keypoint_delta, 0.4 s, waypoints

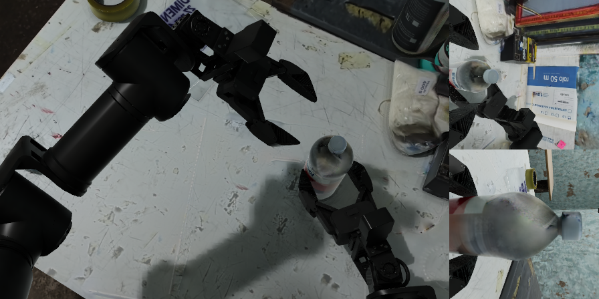R 191 1025 372, -32 21 92, 94 -1 33, 77. L 138 846 380, 79 53 -32, -38 1 -92, 79. Camera 1113, 0 93 36, 100 0 0

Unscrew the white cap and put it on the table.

R500501500539498514461498486 L521514491501500502498502494
